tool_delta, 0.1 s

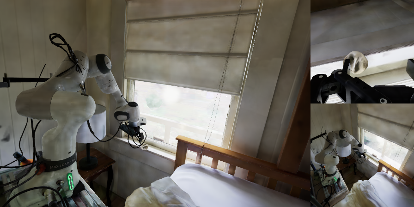R -102 584 1127, 10 94 33, -78 -13 61, 88. Camera 568, 2 23 97, 100 -9 0

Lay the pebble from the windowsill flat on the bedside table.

R466477496504489475500
